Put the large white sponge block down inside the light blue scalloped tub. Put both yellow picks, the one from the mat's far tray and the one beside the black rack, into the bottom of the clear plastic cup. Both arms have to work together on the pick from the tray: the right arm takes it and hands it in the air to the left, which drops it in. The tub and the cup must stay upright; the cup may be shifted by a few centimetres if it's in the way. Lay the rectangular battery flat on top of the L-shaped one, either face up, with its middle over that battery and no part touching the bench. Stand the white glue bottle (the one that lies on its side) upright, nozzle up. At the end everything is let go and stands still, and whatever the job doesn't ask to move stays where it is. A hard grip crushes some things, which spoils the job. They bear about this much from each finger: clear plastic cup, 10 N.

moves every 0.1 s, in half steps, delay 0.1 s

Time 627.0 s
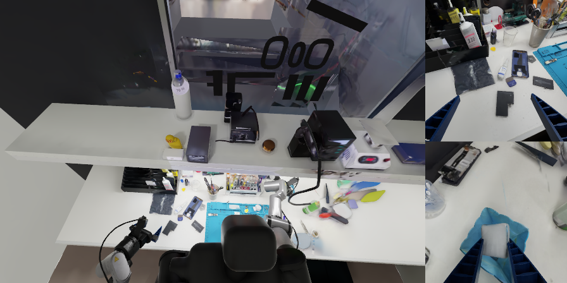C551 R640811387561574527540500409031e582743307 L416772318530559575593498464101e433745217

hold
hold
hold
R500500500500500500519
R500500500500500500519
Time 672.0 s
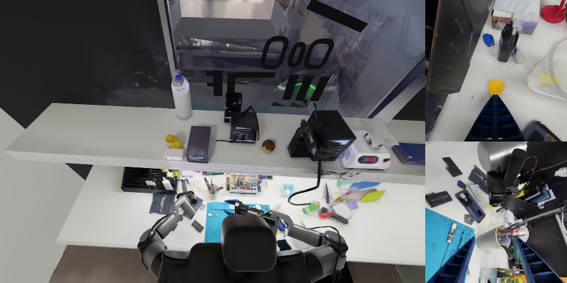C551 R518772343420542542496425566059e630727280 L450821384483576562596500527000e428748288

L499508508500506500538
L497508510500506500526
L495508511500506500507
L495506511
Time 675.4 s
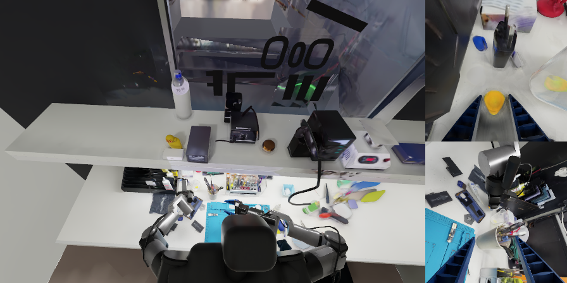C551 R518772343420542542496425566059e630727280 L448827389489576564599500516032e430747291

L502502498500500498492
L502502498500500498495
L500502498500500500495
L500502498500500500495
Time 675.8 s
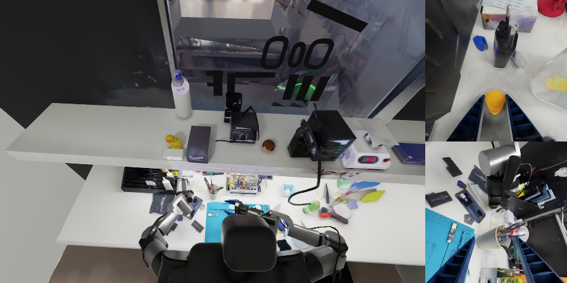C551 R518772343420542542496425566059e630727280 L449827389489576564599500516029e429746291

L500498500500498500505
L500494502
L500486502
L500478504
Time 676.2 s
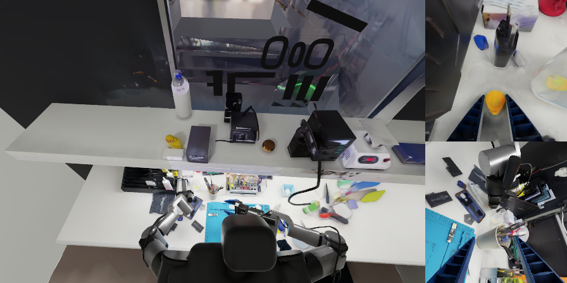C551 R518772343420542542496425566059e630727280 L449827389489577563599500517029e429746291

L499468506
L497464508
L497472508
L497484508
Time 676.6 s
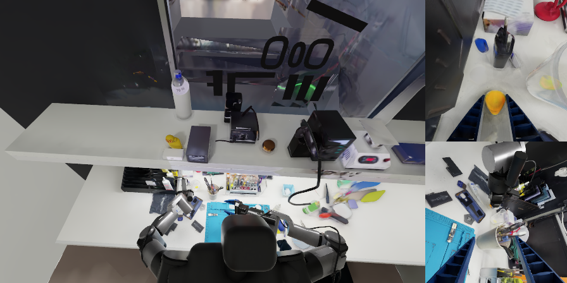C551 R518772343420542542496425566059e630727280 L449823388489577563599500517029e427745291

L499490508
L499490508
L497490508
L499490508
L499492506
L500496504
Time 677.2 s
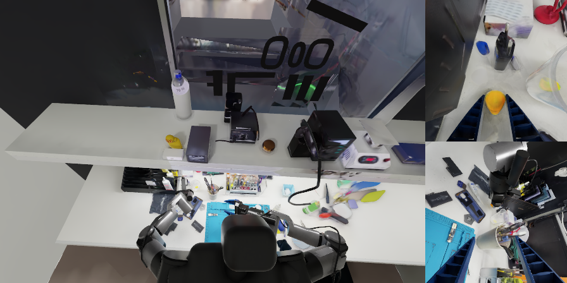C551 R518772343420542542496425566059e630727280 L449822389489577563599500517029e427745291

L498498502
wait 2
L498496502498502500500e498494504
L497484506492506503500e495486514
L493470509485510507500e495472529
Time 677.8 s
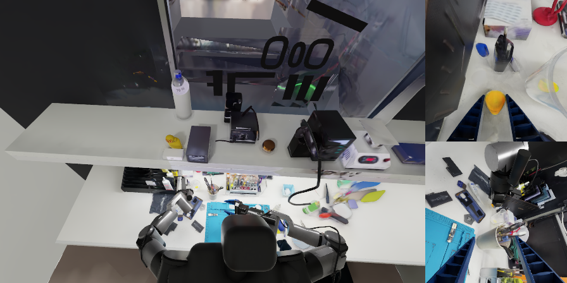C551 R518772343420542542496425566059e630727280 L448820389490578561599502515029e426743293

L495454511481516510500e494462539
L503444508477522510500e492452541
L512436501474526506500e494448543
L518432496476528504500e494448539
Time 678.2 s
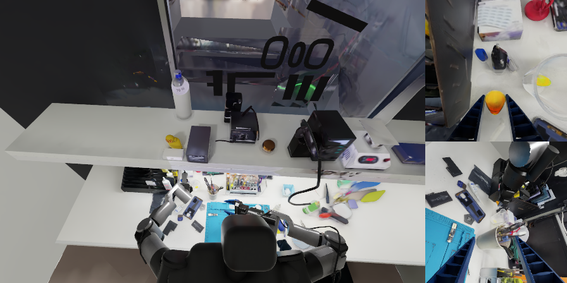C551 R518772343420542542496425566059e630727280 L449810390493587548600509498029e425735300

L519434492480528502500e495452531
L519444492484524499500e496460524
L514464495490514499500e499476516
L504486500496506500500e501490506
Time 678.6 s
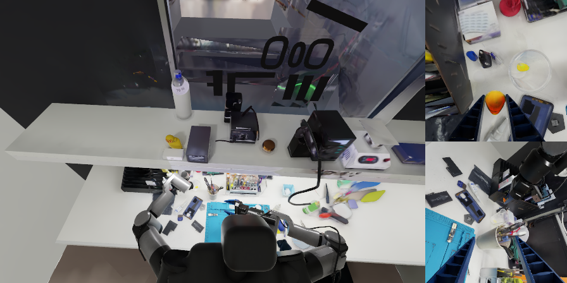C551 R518772343420542542496425566059e630727280 L453799388500592538598508480029e424727305

hold
hold
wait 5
L510502501498502498500e507500505
L531508511495512494500e522496518
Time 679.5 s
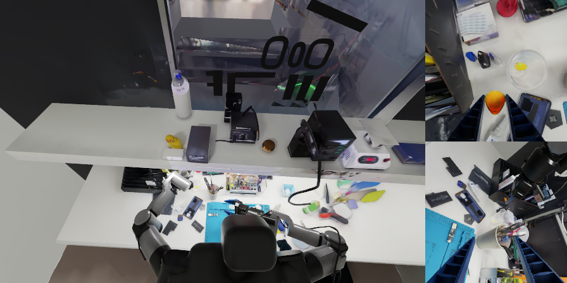C551 R518772343420542542496425566059e630727280 L453799388500593537597508479029e426726307

L560510523493524493500e541490534
L571504530493528491500e552486541
L567498530495524490500e552484537
L544496524499514494500e536488525
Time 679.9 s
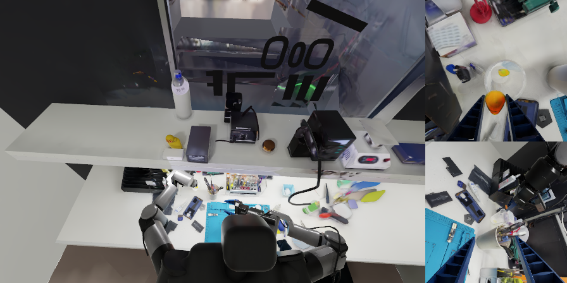C551 R518772343420542542496425566059e630727280 L465800393512594531592501461029e432724312

L521496510502506498500e515494511
L508500501
hold
hold
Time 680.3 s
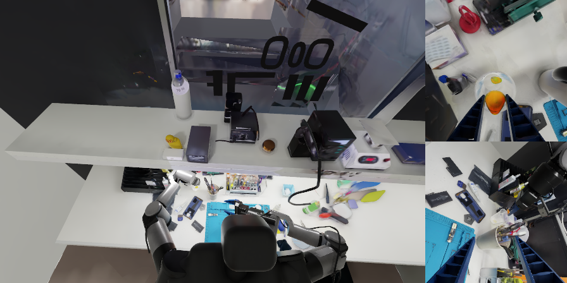C551 R518772343420542542496425566059e630727280 L468800394514594531591500459029e436723314

hold
L503520506e514506505
L505556510e537520507
L507564505e543524506
L506536499e524514504
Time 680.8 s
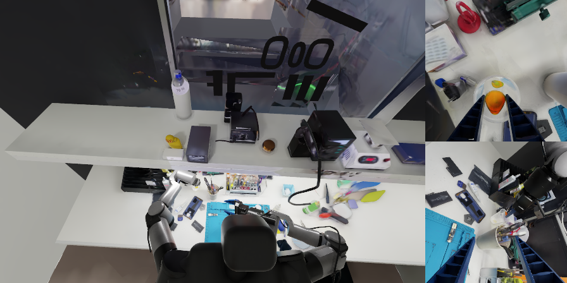C551 R518772343420542542496425566059e630727280 L468808396514594532591500459029e439725315

L502510500
hold
hold
L504498502
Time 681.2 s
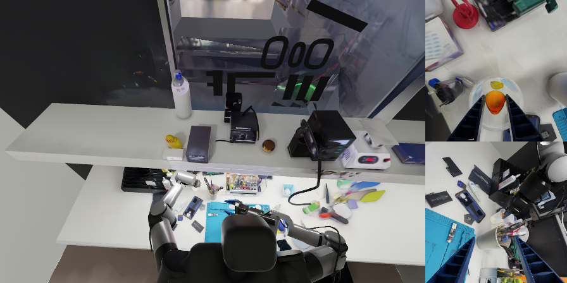C551 R518772343420542542496425566059e630727280 L468809396514594531591500459029e441726315

L504498502
hold
hold
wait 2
L500500500500500500514
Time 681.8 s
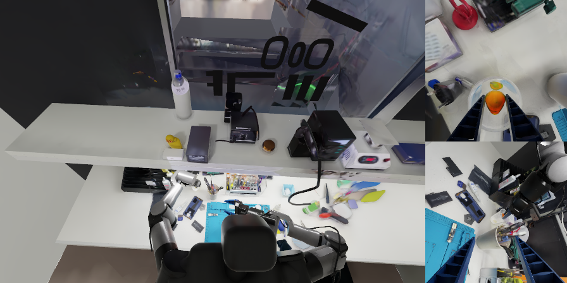C551 R518772343420542542496425566059e630727280 L468809396514594531591500459029e441726315

L500500500500500500506
hold
hold
hold
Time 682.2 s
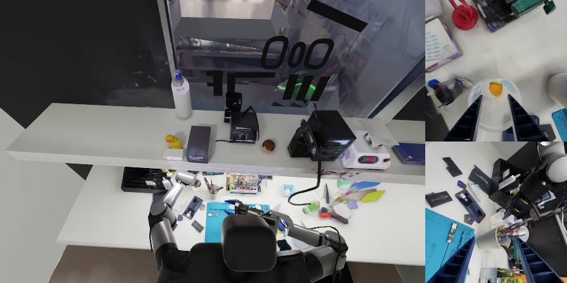C551 R518772343420542542496425566059e630727280 L468809396514594531591500459035e441726315

hold
hold
L500488496
L497476494
L493476495
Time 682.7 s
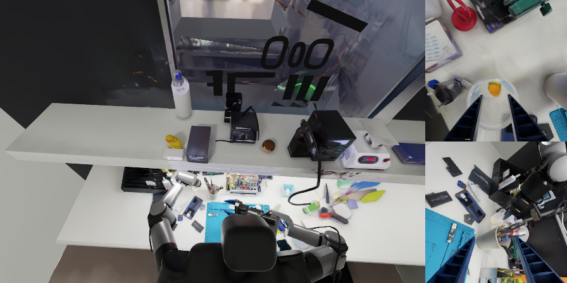C551 R518772343420542542496425566059e630727280 L469807395515594532591500458035e439726315

L491478495
L493476493
L493478495
L496488496
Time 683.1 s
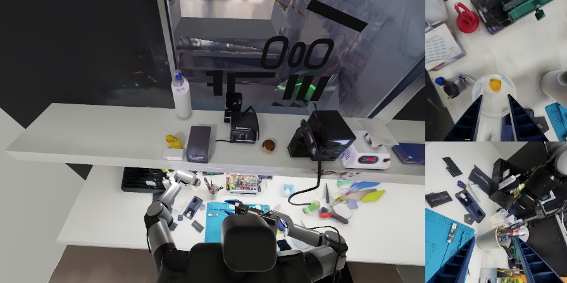C551 R518772343420542542496425566059e630727280 L468802395514594532591500458035e437724314

L496498496
L496500498
L496500498
L496500498
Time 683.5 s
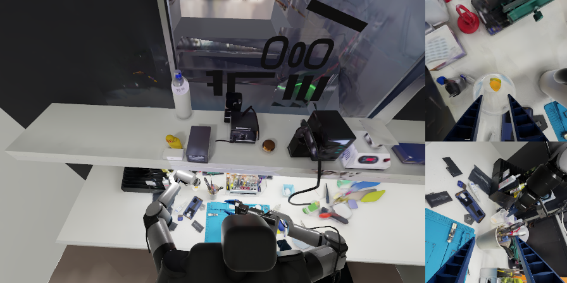C551 R518772343420542542496425566059e630727280 L468801394514594532591500458035e436724314

L496500496
L498500498
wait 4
L504502496500506502500e502498502
L517504488501520510500e502496502
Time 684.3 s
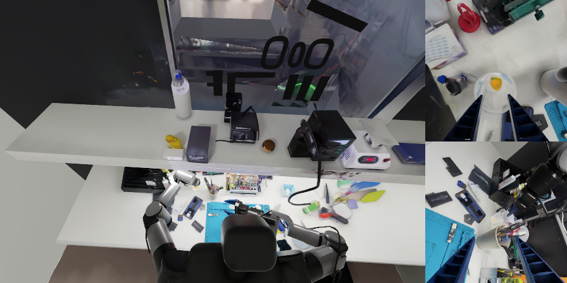C551 R518772343420542542496425566059e630727280 L468802394514594531591500458035e436723314

L532506475504540522500e502494504
L544510460505558530500e500490504
L549522439501572534500e501488506
L547532417500582538500e499486506
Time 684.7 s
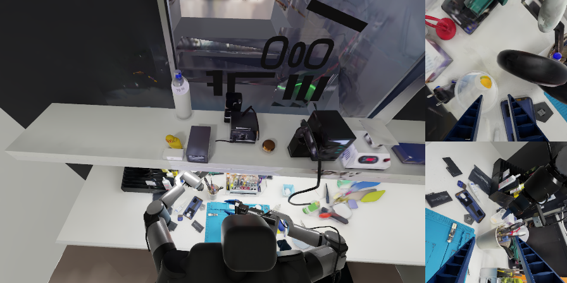C551 R518772343420542542496425566059e630727280 L476804385508595529566516427035e436722315

L539540396498590540500e496486504
L527548377494594541500e494484505
L510550365490592539500e496484504
L493548356485588536500e494484503
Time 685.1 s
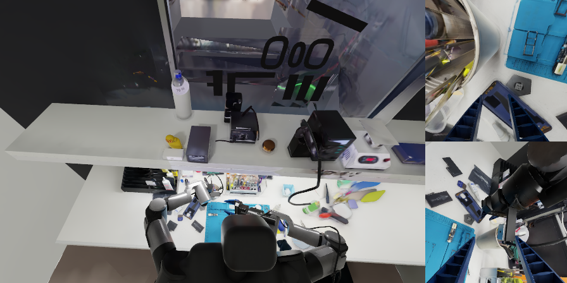C551 R518772343420542542496425566059e630727280 L483814361498597523500523403035e435719315

L477542356481580530500e494484503
L468534366480572526500e494484503
L463524385484558522500e494488501
L468514413487542515500e494490501
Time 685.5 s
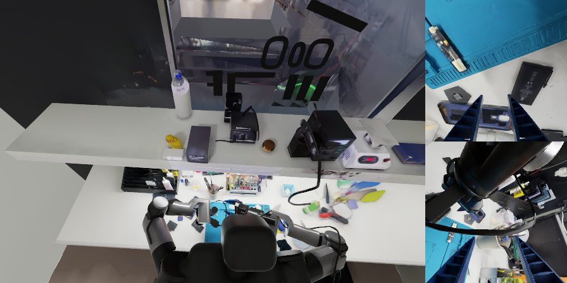C551 R518772343420542542496425566059e630727280 L478821333488598513448505415035e434717316

L477506448491524509500e496492500
L488502483496510502500e498494500
L496500498
hold
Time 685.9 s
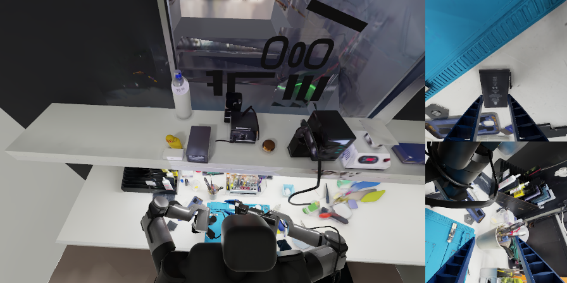C551 R518772343420542542496425566059e630727280 L475822327486599511439500421035e433715316

hold
hold
L500504500500500500522
L500508500500500500522
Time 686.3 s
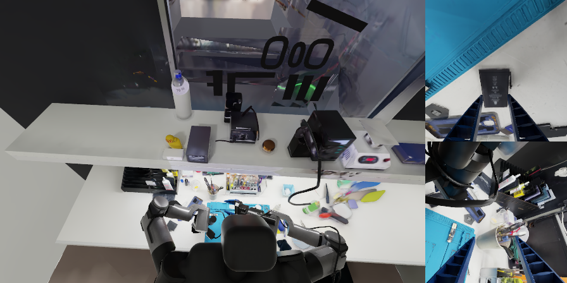C551 R518772343420542542496425566059e630727280 L475822327486599511439500421045e433716316

L500510500500500500512
L500512498
L500510498e495522490
L502510498e495522488
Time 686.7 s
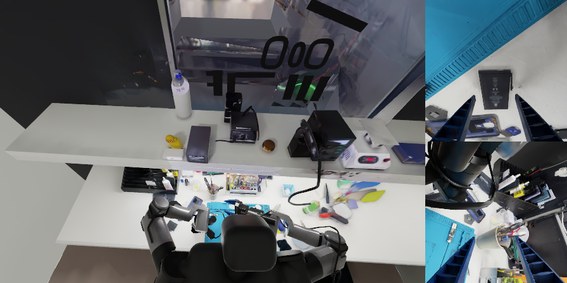C551 R518772343420542542496425566059e630727280 L474824327486598511439500421057e433717315

L502508498
L500506502
L502508502
L504508500
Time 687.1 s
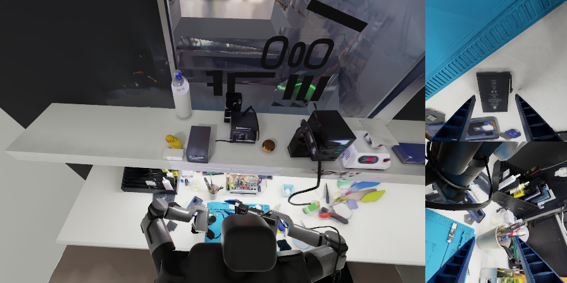C551 R518772343420542542496425566059e630727280 L474825327486598511439500420057e433719314

L504508498
L502508498
L502510498
L502510498e499516492
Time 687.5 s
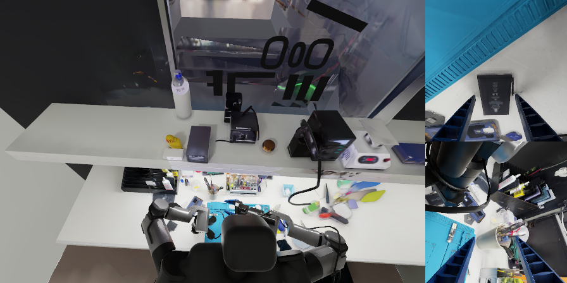C551 R518772343420542542496425566059e630727280 L475826327486598511439500420057e433720314

L502508498e497516492
L502504500
hold
hold
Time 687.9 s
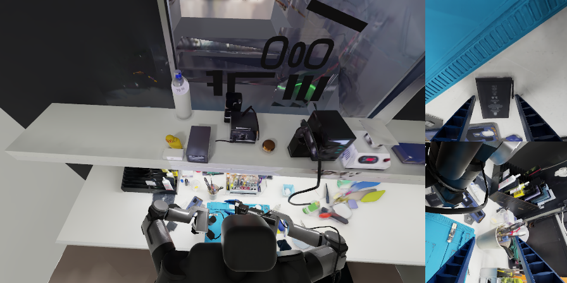C551 R518772343420542542496425566059e630727280 L474827327486599511439500420057e433722313

hold
hold
hold
hold
L500502500
L500504500
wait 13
L500504498500498500473
L500504498500498500473
L500500498500498500484
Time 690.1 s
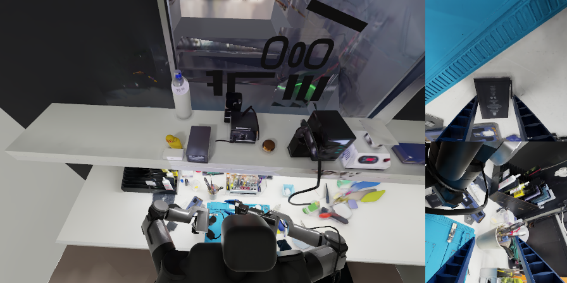C551 R518772343420542542496425566059e630727280 L475827327486598511440500420047e433722313

L500500498500500500484
L500500498500500500484
L500488498
L500476498
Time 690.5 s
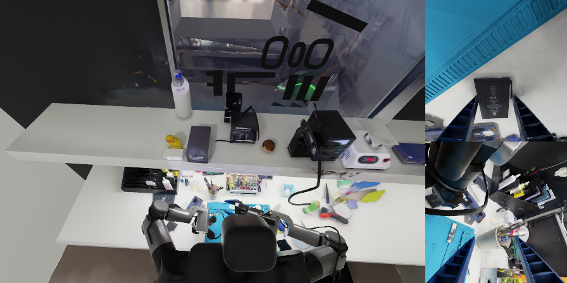C551 R518772343420542542496425566059e630727280 L475827326486598510439500420047e433721313

L498468504
L498468504
L498474504
L498484504
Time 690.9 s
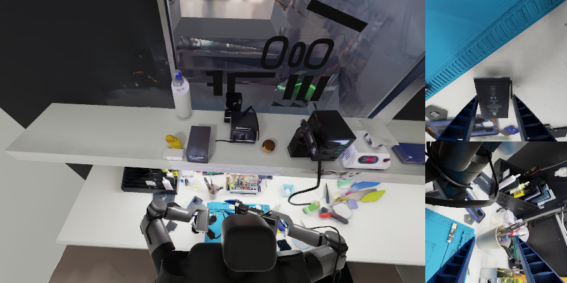C551 R518772343420542542496425566059e630727280 L475821326486599510439500420047e432719314

L498494502
hold
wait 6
L494500505500492500490e496502496
L483502510500470498490e483508488
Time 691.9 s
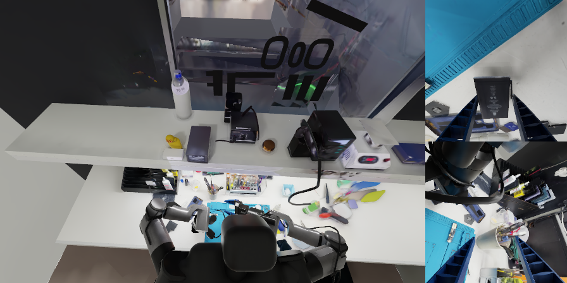C551 R518772343420542542496425566060e630727280 L474820327486598510441500419047e430719313

L463506513499442494490e467516473
L441510517497418494490e454520460
L417512516497398494490e447522451
L399510511498386496490e442520441
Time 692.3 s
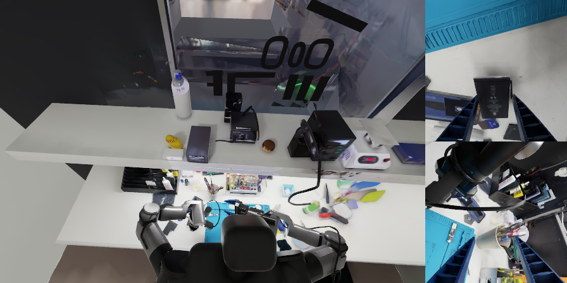C551 R518772343420542542496425566060e630727280 L463822331487599502494501400047e423721306

L380508501494382499490e442516435
L373504492494386501490e446510435
L374500484496394504490e452504438
L390496478497408506490e461500445
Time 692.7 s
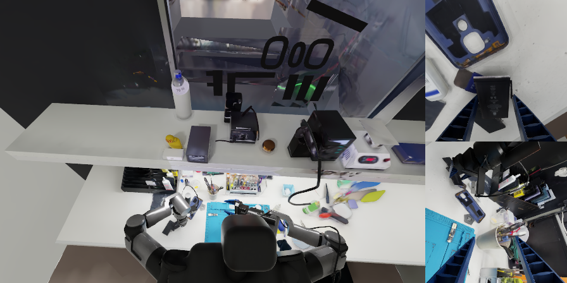C551 R518772343420542542496425566060e630727280 L438822330490599489570499429047e412723295

L414494480496432504490e472498458
L447496487498460502490e484496475
L479500494500484500490e493498489
L498502496
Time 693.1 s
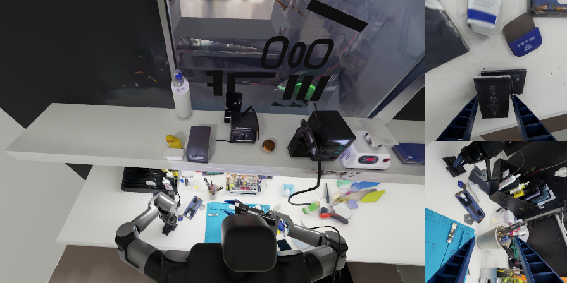C551 R518772343420542542496425566060e630727280 L426821327492598485589500455047e408723288

hold
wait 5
L500502500
L500506500
L500508500
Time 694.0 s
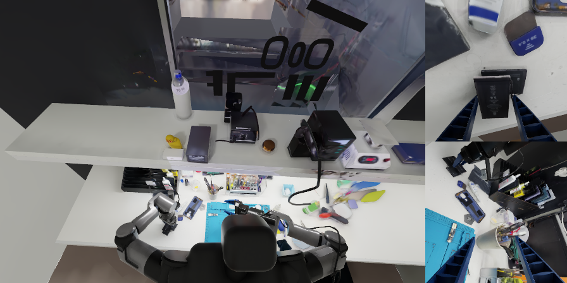C551 R518772343420542542496425566060e630727280 L426821327492599485590500456047e408723288

L500510500
L502510498
L502510496
L502510498
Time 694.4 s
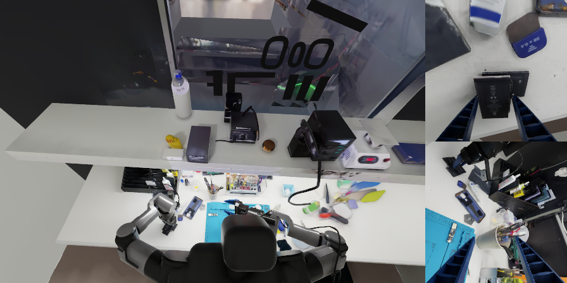C551 R518772343420542542496425566060e630727280 L426823327493599485590500456047e408723288

L500508498
L500508498
L500510498
L502510498
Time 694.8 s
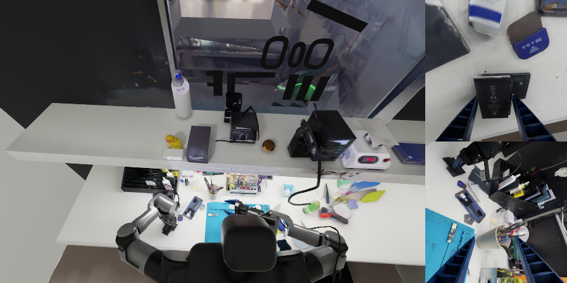C551 R518772343420542542496425566060e630727280 L426824327493599485590500456047e408724288

L502508498
L502506498
L502504498
L502504498
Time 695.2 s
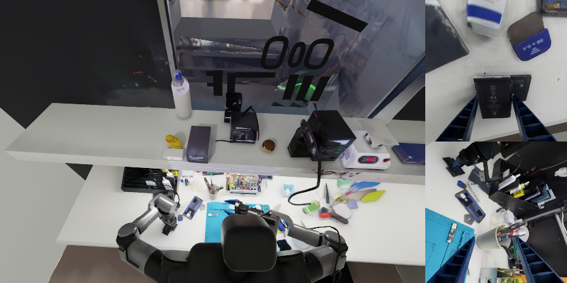C551 R518772343420542542496425566060e630727280 L426825327492599485590500456047e409725288

L500502498
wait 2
L500502498498500500514
L500500498500500500510
L502498500500500500506
hold
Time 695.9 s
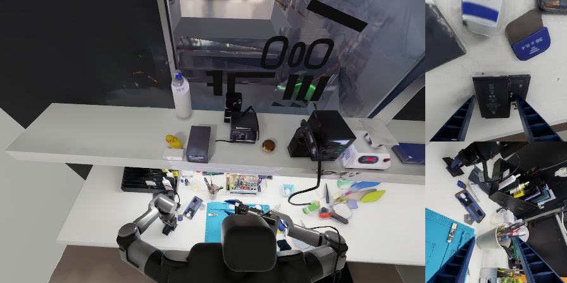C551 R518772343420542542496425566060e630727280 L427825327493599485589500455057e409725288

hold
hold
L500488502
L500476502
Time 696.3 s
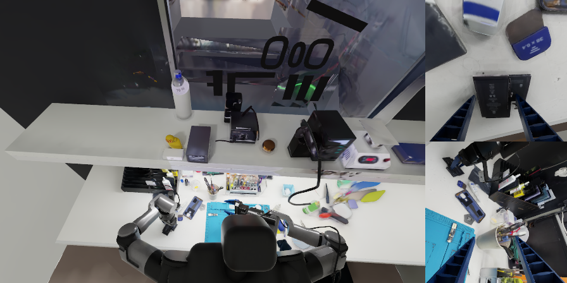C551 R518772343420542542496425566060e630727280 L426825327492598484590500455057e408724288

L500470502
L500472502
L500486502
L500496502
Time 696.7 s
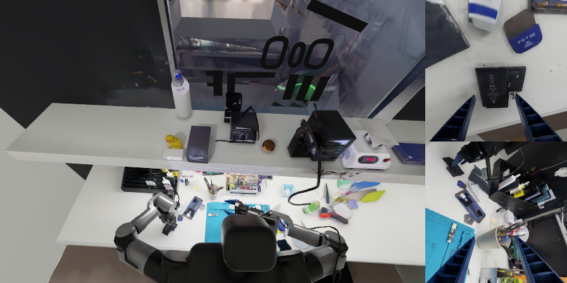C551 R518772343420542542496425566060e630727280 L426820327492598484590500455057e407722288

L500498500
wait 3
L501500512500502500500e505504508
L508502541502508500500e520514524
L523504578506514499500e542528544
